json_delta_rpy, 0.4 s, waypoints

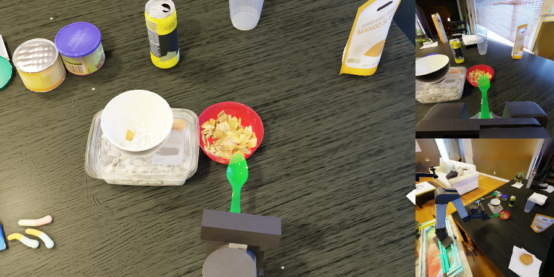R 400 -159 84, 83 -49 -27, -51 -86 -5, 16. Camera 147 -3 788, 49 -22 -84, -42 -91 0

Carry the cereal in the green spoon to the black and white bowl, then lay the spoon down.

{"arm": {"position": {"x": -19.0, "y": 3.2, "z": -43.8}, "rotation": {"roll": 0.9, "pitch": 2.0, "yaw": -4.1}, "grip": 0.00}}
